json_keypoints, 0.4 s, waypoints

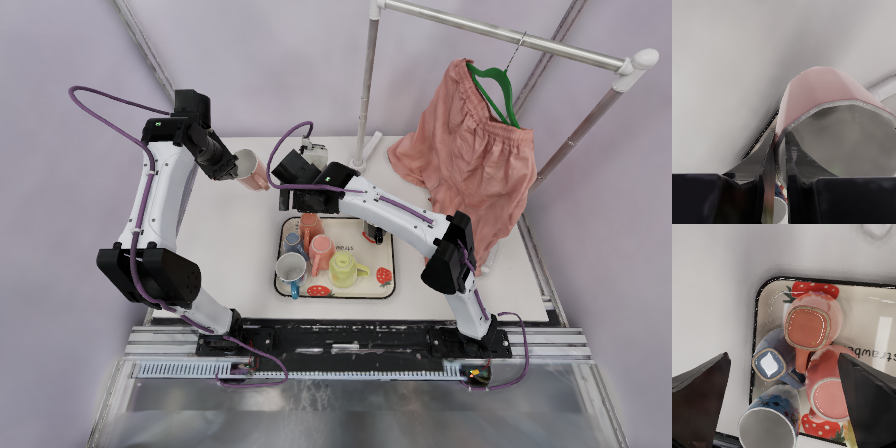R 318 121 204, 61 24 -75, 7 -97 -25, 83. L 372 304 264, 50 10 -86, 56 -79 24, 6. Camera -112 16 856, 49 3 -87, 1 -100 -3
{"right": {"points": [244.1, 93.1, 294.3, 314.1, 171.1, 216.5, 321.4, 71.9, 191.3]}, "left": {"points": [312.8, 292.8, 368.0, 379.5, 294.1, 267.5, 365.1, 314.3, 261.5]}}

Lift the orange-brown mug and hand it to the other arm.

{"right": {"points": [249.0, 109.0, 253.4, 322.9, 162.5, 160.0, 322.8, 59.7, 157.7]}, "left": {"points": [308.2, 295.9, 373.5, 364.7, 314.8, 268.8, 352.4, 330.5, 266.9]}}
